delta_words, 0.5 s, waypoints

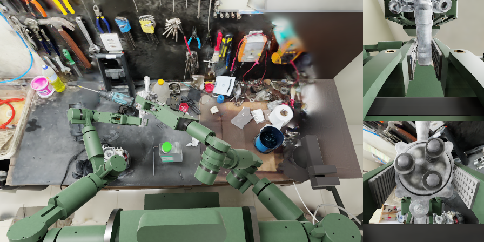R -129 781 381, -66 45 60, 66 73 17, 61. L -147 807 311, 73 -60 -31, -67 -73 -16, 18. Camera 1296, -1 93 36, 100 1 0

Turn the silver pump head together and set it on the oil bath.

R right 17 down 21 near 5 tipnear 2 ccw 5 tipleft 27 close 11 L right 13 down 5 near 8 tipnear 2 ccw 5 tipleft 27 close 18
